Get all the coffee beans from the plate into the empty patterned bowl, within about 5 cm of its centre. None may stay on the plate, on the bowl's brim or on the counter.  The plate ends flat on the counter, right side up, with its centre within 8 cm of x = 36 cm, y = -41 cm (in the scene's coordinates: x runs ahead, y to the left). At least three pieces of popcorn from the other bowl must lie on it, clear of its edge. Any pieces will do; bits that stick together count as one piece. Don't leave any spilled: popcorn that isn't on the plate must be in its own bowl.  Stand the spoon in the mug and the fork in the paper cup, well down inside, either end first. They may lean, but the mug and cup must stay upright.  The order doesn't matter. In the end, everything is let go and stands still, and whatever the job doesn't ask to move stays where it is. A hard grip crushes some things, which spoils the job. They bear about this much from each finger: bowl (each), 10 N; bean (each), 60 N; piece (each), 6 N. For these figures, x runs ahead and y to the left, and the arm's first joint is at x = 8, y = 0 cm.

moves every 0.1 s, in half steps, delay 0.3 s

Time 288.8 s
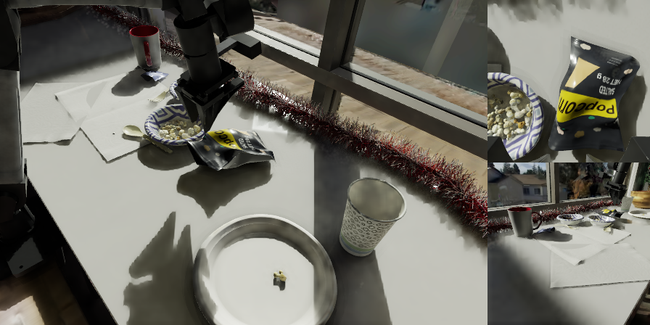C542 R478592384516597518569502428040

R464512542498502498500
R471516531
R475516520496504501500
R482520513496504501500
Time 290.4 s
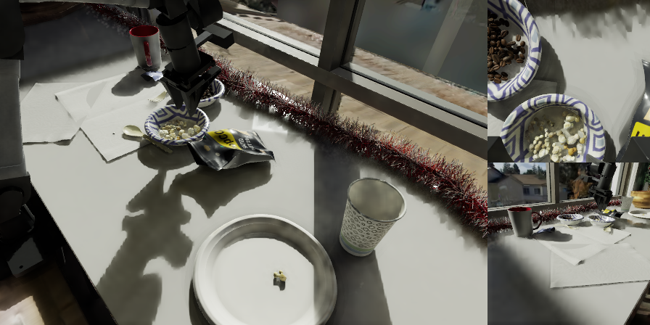C542 R467599405518596521574501433040

R492518491494504503500
R493514493494504503500
R495506497
R498504498
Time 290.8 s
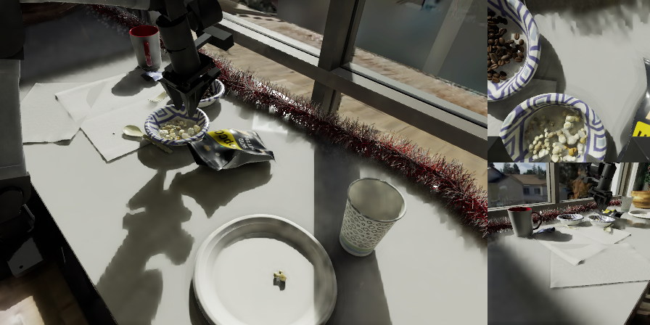C542 R467600404517597520573501432040

hold
R497502496
hold
hold
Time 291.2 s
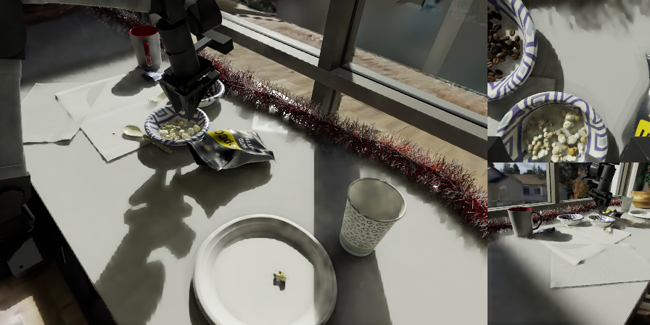C542 R467601404517597518572500431040

hold
hold
R502506502500496500480
R505512505500494500480
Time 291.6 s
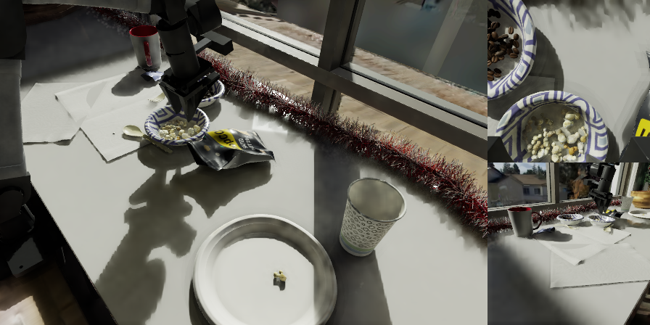C542 R466601404517597517572500431040

R510528511500490500494
R514540514500488500508
R510538513500488500500
R506534509500488502500
R506524509502490500500
